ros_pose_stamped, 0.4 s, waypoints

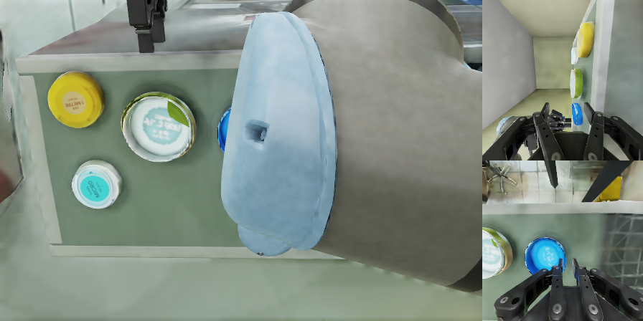R -473 -399 -84, 0 0 -100, 71 -70 0, 24. L -484 -146 -63, -71 -70 0, 0 0 -100, 74. Camera -188 -180 852, -34 -20 -92, 67 -74 -9
right_pose: {position: {x: -0.4734, y: -0.3993, z: -0.0841}, orientation: {x: 0.923, y: 0.385, z: -0.002, w: 0.000}}
right_gripper: {position: 0.0235}
left_pose: {position: {x: -0.4845, y: -0.1463, z: -0.0633}, orientation: {x: -0.273, y: -0.653, z: 0.653, w: 0.270}}
left_gripper: {position: 0.0741}

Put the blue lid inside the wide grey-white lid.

right_pose: {position: {x: -0.4739, y: -0.3987, z: -0.1019}, orientation: {x: 0.923, y: 0.385, z: -0.001, w: 0.000}}
right_gripper: {position: 0.0000}
left_pose: {position: {x: -0.4844, y: -0.1463, z: -0.0634}, orientation: {x: -0.273, y: -0.653, z: 0.652, w: 0.270}}
left_gripper: {position: 0.0737}
